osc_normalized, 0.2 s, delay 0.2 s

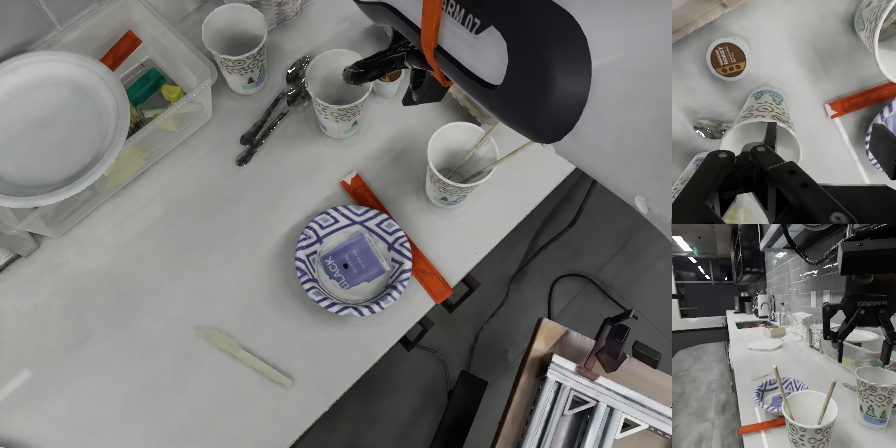R 420 -406 175, 12 10 -99, -62 78 0, 70. Camera 319 -20 768, 15 -29 -95, -90 -44 0

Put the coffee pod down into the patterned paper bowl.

[0.047, -0.136, -0.085, 0.023, -0.008, 0.171, -0.58]
